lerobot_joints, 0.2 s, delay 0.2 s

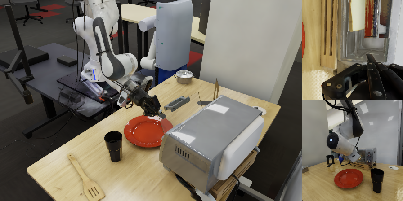R joints -48 28 22 -123 139 142 -76, 636 -237 195, 92 3 -39, 39 -1 92, 0. Camera 1080 -918 808, -50 67 -55, 80 59 -1
{"j1.pos": -47.9, "j2.pos": 27.8, "j3.pos": 21.5, "j4.pos": -123.5, "j5.pos": 138.9, "j6.pos": 142.1, "j7.pos": -76.3, "grip.pos": 0}

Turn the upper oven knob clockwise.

{"j1.pos": -45.4, "j2.pos": 33.7, "j3.pos": 19.6, "j4.pos": -117.0, "j5.pos": 149.7, "j6.pos": 135.9, "j7.pos": -84.4, "grip.pos": 45}
